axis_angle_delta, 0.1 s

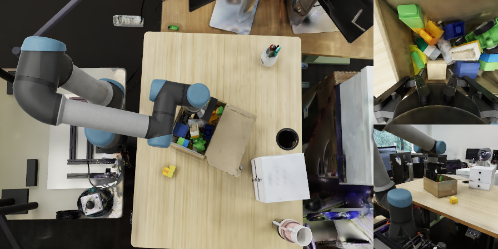R 350 84 63, -11 5 -99, -42 -91 0, 61. Camera 337 -203 1436, 0 16 -99, 100 -3 0

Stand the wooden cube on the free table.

position: -0.1 -0.1 -0.5; rotation: -0.01 0.07 -1.00 0.4; gripper: 2.1
